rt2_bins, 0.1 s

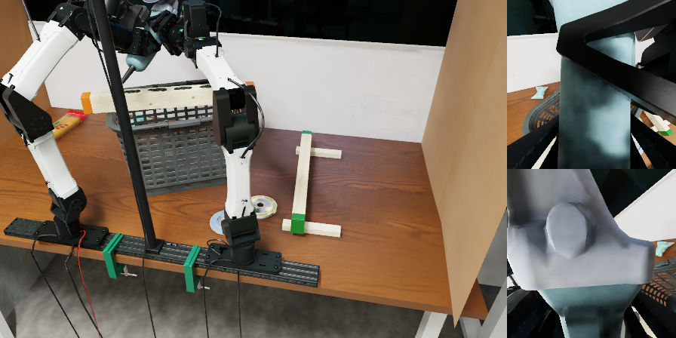R 369 76 508, 48 87 -1, 46 -26 -85, 62. L 323 83 471, 79 -35 -50, -36 -93 7, 56. Camera -777 -413 853, 81 14 -56, 18 -98 1

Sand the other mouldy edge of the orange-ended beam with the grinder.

0 127 128 130 129 127 130 200 128 128 128 128 128 128 214
